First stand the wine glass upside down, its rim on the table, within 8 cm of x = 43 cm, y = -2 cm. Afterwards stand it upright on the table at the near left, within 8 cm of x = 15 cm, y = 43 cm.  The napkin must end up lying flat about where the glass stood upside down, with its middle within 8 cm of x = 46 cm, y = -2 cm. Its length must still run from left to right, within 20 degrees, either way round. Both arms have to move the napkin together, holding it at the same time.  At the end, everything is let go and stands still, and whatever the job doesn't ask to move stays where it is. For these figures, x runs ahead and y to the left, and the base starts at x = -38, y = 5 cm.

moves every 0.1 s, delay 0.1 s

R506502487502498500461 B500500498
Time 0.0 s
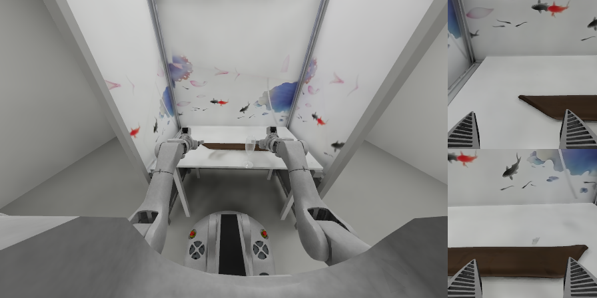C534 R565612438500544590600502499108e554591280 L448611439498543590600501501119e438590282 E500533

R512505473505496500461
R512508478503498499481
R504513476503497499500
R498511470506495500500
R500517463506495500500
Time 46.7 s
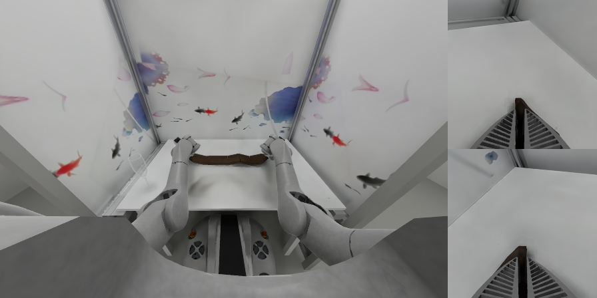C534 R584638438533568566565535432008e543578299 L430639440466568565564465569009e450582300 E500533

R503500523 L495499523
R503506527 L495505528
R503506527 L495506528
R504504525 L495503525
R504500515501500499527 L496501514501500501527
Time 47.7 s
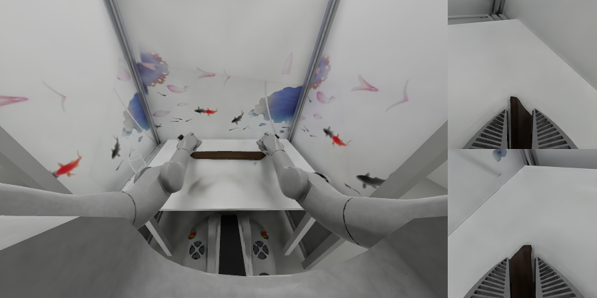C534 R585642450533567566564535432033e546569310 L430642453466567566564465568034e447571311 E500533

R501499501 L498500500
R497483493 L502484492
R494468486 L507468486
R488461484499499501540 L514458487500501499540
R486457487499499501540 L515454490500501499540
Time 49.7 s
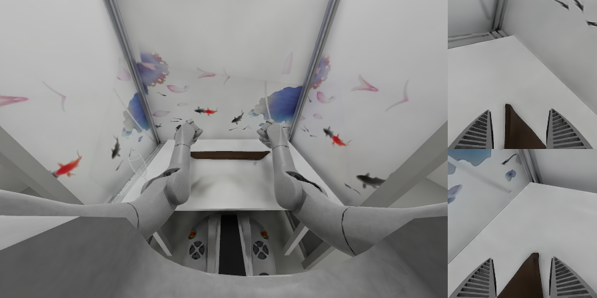C534 R582622445533567567565535432078e542572305 L433623447465567566564466569080e452576307 E500533

hold
hold
hold
hold
hold
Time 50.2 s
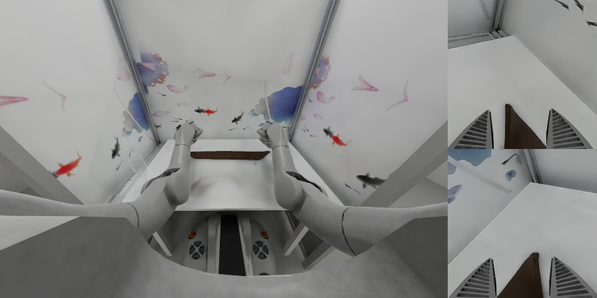C534 R582622445533567567565535432078e542572305 L433623447465567566564466569080e452576307 E500533

done
